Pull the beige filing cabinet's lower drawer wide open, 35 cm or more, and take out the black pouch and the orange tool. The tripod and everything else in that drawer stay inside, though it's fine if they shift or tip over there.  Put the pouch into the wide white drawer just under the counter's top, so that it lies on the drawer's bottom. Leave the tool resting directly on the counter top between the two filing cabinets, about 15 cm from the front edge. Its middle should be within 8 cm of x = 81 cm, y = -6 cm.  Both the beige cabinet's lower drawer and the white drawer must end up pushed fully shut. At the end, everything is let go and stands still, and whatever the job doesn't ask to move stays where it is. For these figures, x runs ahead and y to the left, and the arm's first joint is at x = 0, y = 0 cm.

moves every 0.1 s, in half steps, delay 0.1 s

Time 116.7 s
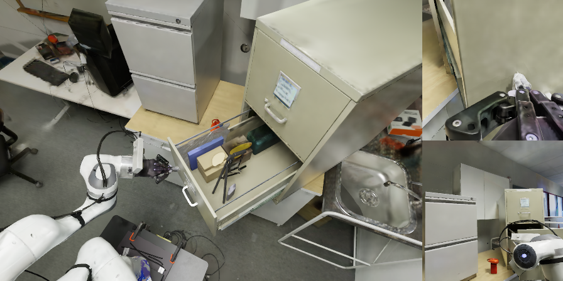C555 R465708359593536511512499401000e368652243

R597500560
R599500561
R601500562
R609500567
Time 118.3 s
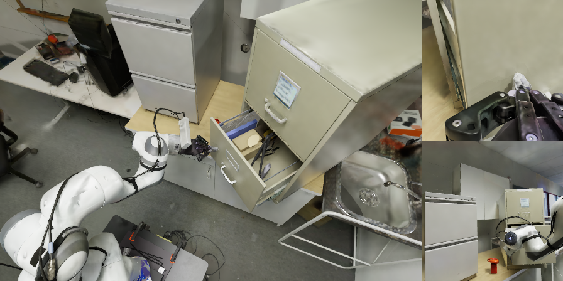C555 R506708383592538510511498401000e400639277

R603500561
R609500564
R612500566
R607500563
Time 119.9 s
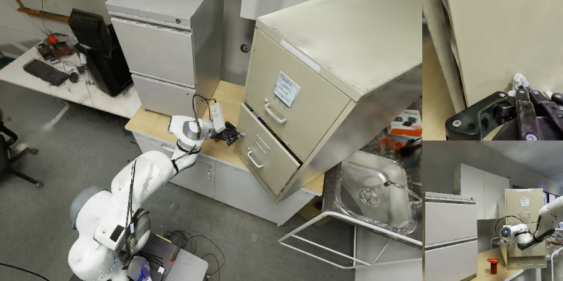C555 R537708401591540510511501401000e431647292

R554502531
R554502531
R554502531498500495500
R554502531498500495500
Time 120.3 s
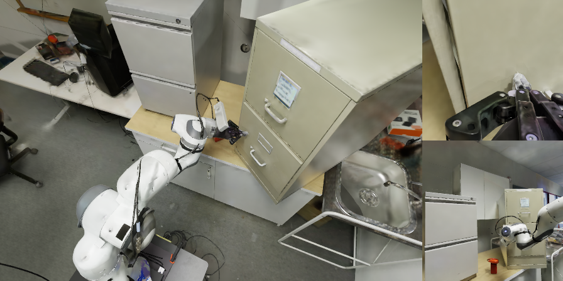C555 R540708403591540510511501401000e433648293

R554502531498500495500
R550502529499500493500
R549502528499500493500
R549502528501500494500
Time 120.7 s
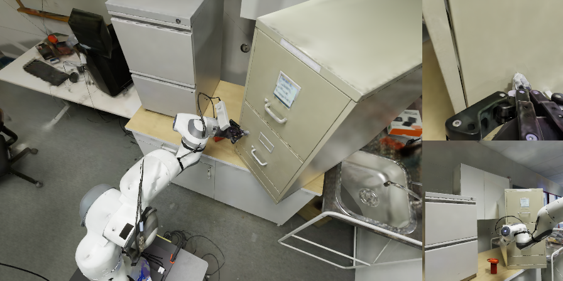C555 R540708404591540510511500401000e434649294

R549502528501500494500
R549502528501500494500
R549502528501500494500
R549502528501500494500
R549502528501500494500
R549502528501500494500
R552502530501500494500
R556502532501500494500
R559502534
R563502535
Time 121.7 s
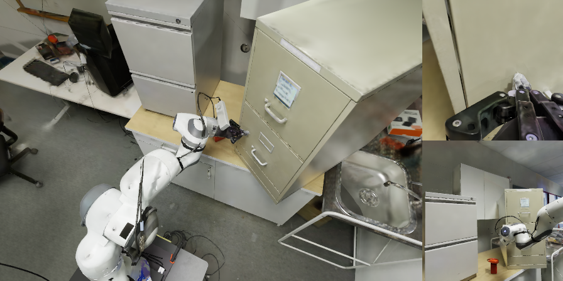C555 R540708404591540509510500401000e434649294

R563502535
R563502535
R563502535
R563502535
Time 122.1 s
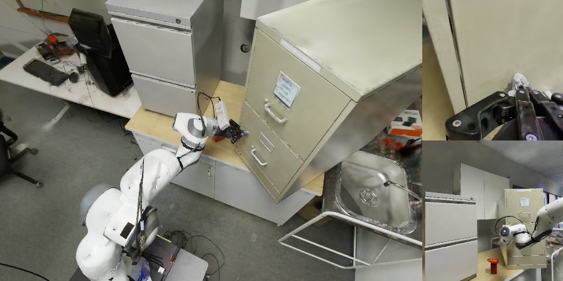C555 R540708404591540509510500400000e434649294

R563502535
R563502535
R563502535
R563502535
R541502524
R519500512
R493500496501498494540
R467500480501498494540
R444500468503498495540
R426500456503500495540
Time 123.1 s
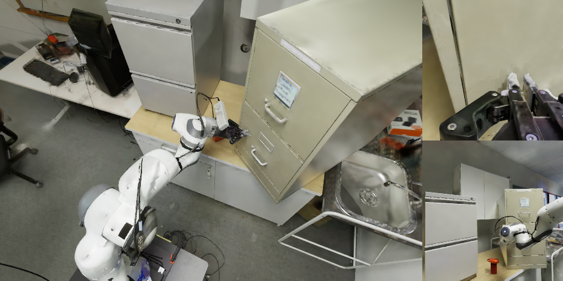C555 R538708403591540510511499401023e432648293

R421500449503500495540
R424500446502502496540
R434502449504504497540
R445504455503504499535
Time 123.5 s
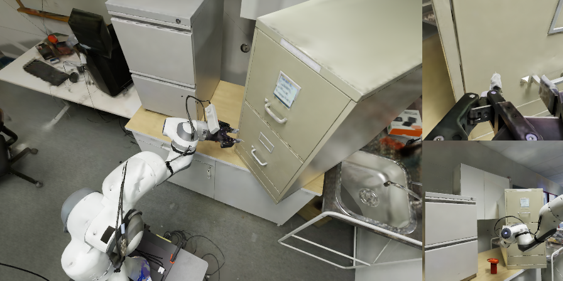C555 R528707398592538511512498401062e424644289

R454506462504504500525
R462506469504504500516
R468506474505504498506
R471506478
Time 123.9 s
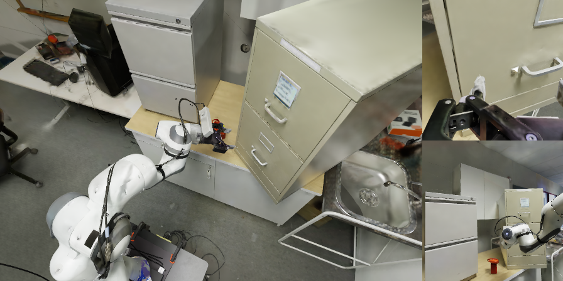C555 R523707394592538510512498401087e419642286

R472506481
R474506481
R475504482
R481504485
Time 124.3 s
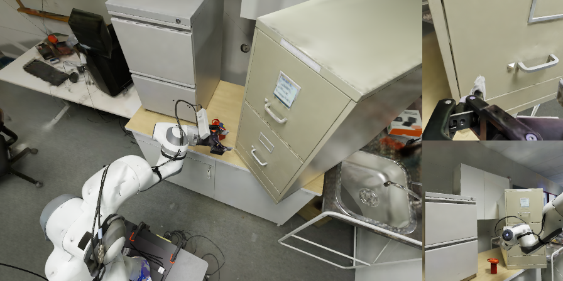C555 R521707393592538510512498401087e416641285

R483504489
R489504492
R489504494
R491506495
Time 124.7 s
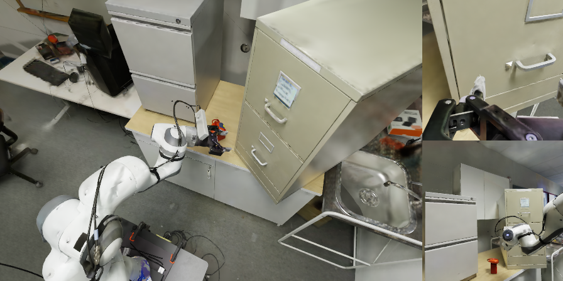C555 R520707392592538510512498401087e415641284

R491506495
R492504494
R496500495
R498498495
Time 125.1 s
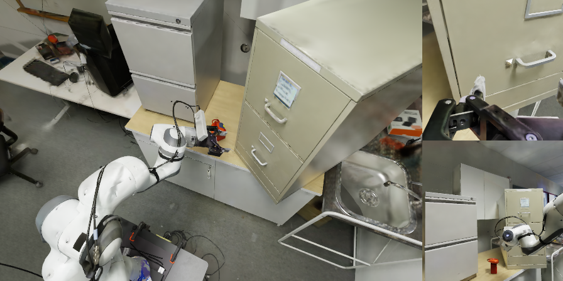C555 R519708392592538510511500401087e414641284

R500498496
hold
hold
hold
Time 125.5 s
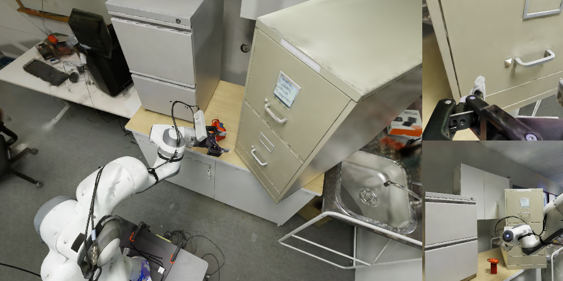C555 R519708391592537510511501401087e414641284

hold
hold
hold
hold
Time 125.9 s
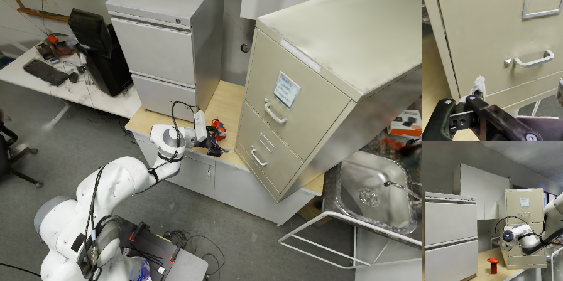C555 R519708391592537510510501401087e414641284

hold
hold
hold
hold
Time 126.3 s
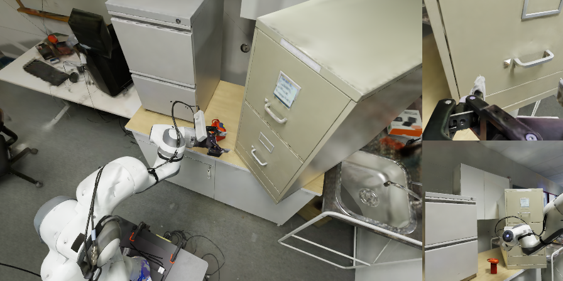C555 R519708391592537510510501401087e414641284

hold
hold
hold
hold
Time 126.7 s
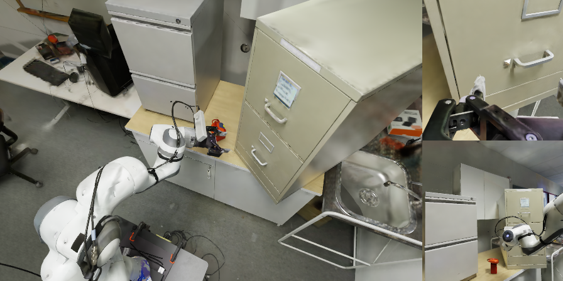C555 R519708391592537510510501401087e414641284

hold
hold
hold
hold
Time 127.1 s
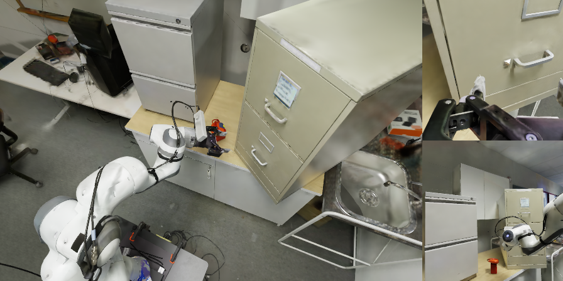C555 R519708391592537510510501401087e414641284

done
